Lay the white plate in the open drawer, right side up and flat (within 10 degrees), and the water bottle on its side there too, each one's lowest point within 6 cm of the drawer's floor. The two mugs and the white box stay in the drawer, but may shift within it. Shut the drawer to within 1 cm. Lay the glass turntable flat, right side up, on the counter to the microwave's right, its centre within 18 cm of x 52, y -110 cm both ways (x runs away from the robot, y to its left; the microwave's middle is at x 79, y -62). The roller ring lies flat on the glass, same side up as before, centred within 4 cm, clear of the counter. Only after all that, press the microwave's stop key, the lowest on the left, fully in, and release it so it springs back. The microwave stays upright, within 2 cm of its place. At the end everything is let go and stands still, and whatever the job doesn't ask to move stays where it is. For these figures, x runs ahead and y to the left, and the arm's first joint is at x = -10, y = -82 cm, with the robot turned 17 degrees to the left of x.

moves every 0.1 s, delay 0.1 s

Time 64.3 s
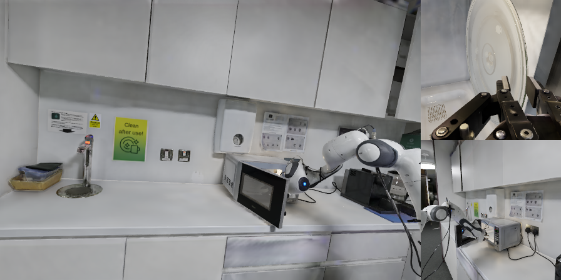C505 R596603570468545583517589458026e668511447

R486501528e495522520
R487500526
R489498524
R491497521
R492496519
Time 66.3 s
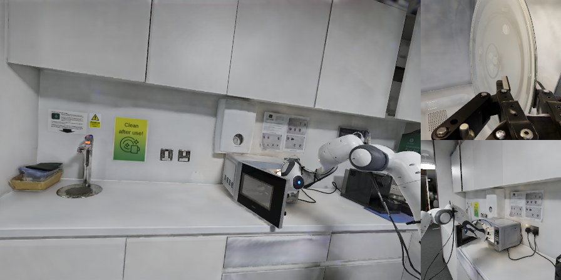C505 R592603577467544584517590459026e667517452

hold
hold
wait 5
R501501498501500501474
R501501498502500501474
R502500498504500502477
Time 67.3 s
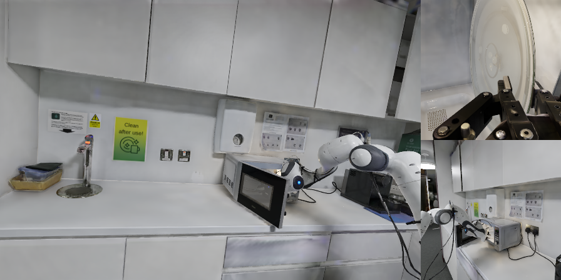C505 R592604577467544583517590459018e667517452

R503496499506500502486
R503492499507500503493
R503490498507500504493
R504488497508500505493
R504486495508500505493
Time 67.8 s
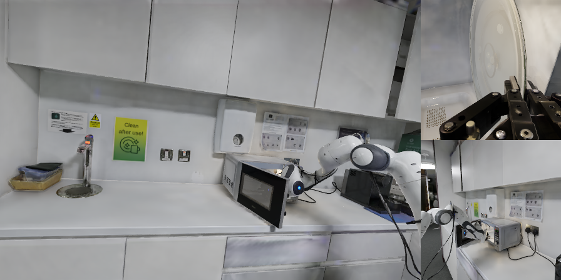C505 R592606576467539586516592465007e667517452

R504484494509500505493
R505482493509500505493
R505482493506500505493e510487492
R505484494504499504493e510488493
R505483496503499503493
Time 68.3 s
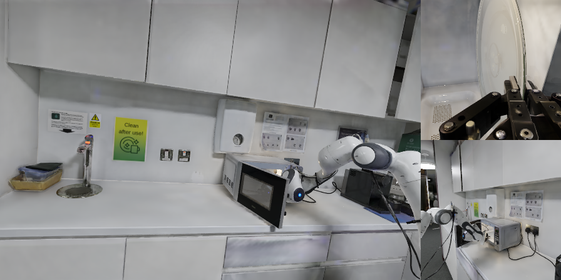C505 R592606576466531589512595472008e668516452

R504482497503499502493
R503482497503499502493
R502482498503499503493
R500484499502499502493
R500488500
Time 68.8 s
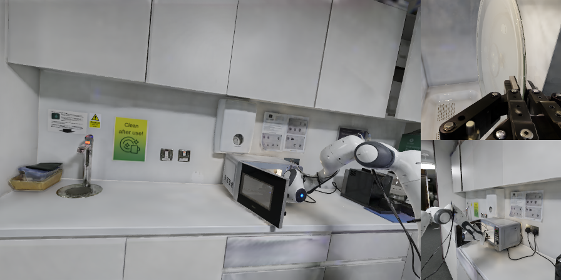C505 R593604575465529589512596473008e669514451

R500495500
hold
R500504501
R499505501
R499503502
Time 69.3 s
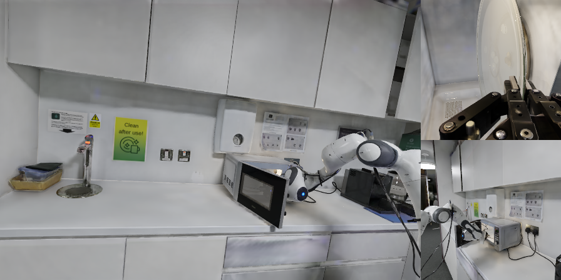C505 R593601574464528589511596474008e670513450

R499502502
R498502503
R498502503
R498502502
R498502502
R498502503
R498501503
R498500503
R498500502
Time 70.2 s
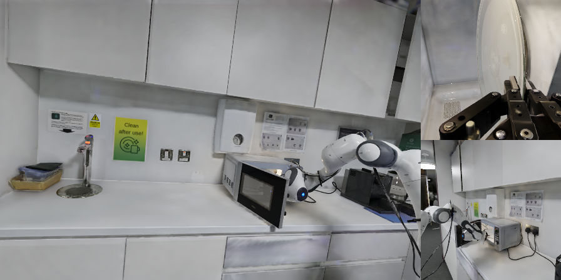C505 R593602574465528589511596474008e670513450

hold
hold
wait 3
R504500487
R507500475
R510500462
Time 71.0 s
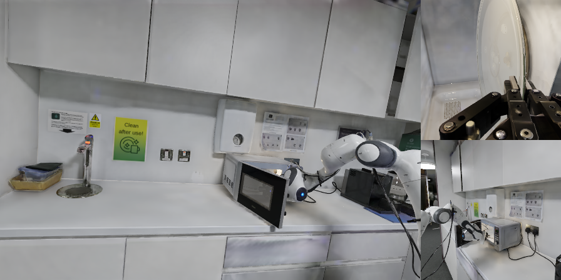C505 R593602575464528589510596474008e670513450

R514497453
R517492447
R519489444
R521488441502499501493
R523487439
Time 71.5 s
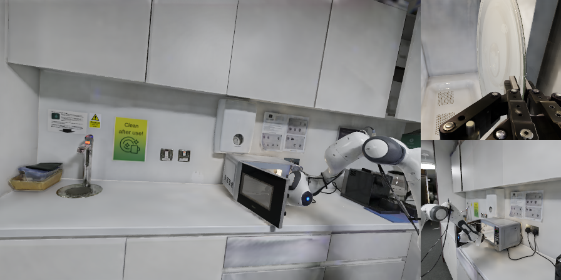C505 R595605562464530588512595472008e672508444

R524487438502497501493
R526488438502497501493
R527487439503497501493
R527487440503497502492
R529486440503498502492
